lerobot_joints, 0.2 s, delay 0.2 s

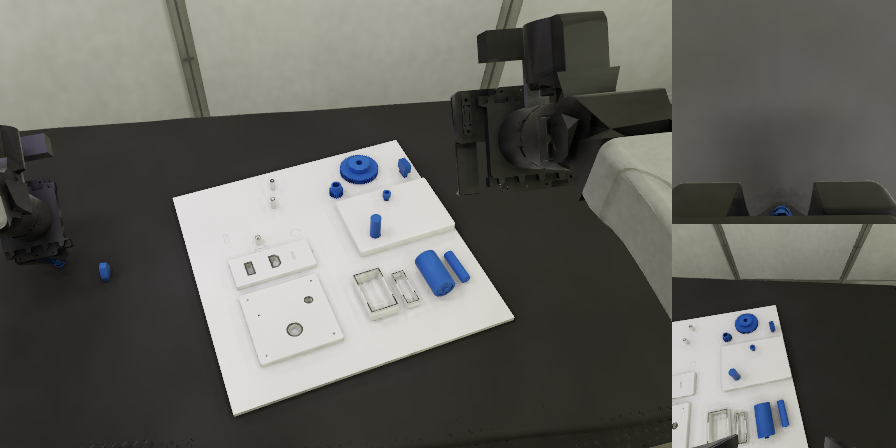R joints -1 73 72 -41 0 1, 339 -256 225, 75 -1 -67, -2 -100 -1, 74. L joints 6 119 83 -19 0 -1, 483 299 26, 58 6 -81, 11 -99 0, 11. Camera -121 -5 711, 66 -10 -75, -16 -99 -1
{"right_j1.pos": -1.1, "right_j2.pos": 72.5, "right_j3.pos": 72.1, "right_j4.pos": -41.4, "right_j5.pos": -0.3, "right_j6.pos": 0.7, "right_grip.pos": 99, "left_j1.pos": 5.8, "left_j2.pos": 118.7, "left_j3.pos": 83.2, "left_j4.pos": -19.2, "left_j5.pos": -0.1, "left_j6.pos": -0.6, "left_grip.pos": 15}

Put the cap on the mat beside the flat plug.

{"right_j1.pos": -1.1, "right_j2.pos": 72.5, "right_j3.pos": 72.1, "right_j4.pos": -41.4, "right_j5.pos": -0.3, "right_j6.pos": 0.7, "right_grip.pos": 99, "left_j1.pos": 6.1, "left_j2.pos": 119.1, "left_j3.pos": 81.8, "left_j4.pos": -19.0, "left_j5.pos": 0.3, "left_j6.pos": -0.4, "left_grip.pos": 0}
